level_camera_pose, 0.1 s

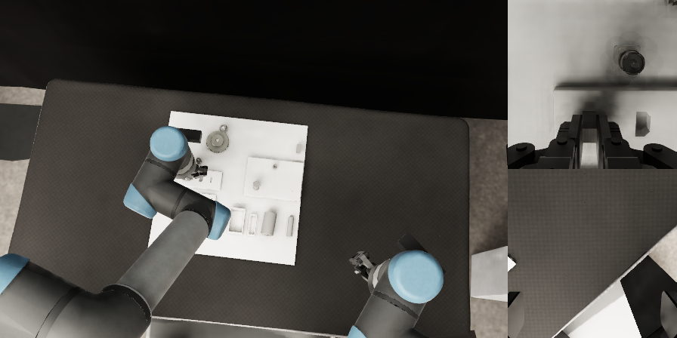R 237 1065 45, 1 100 -2, 65 -2 -76, 85. L -184 1343 347, 0 100 1, 99 0 -12, 9. Camera 1381, 0 97 26, 100 0 0
R559766261501600498565498424085 L454836337500600501599500488009

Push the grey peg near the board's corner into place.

L454836337500600501599500488023
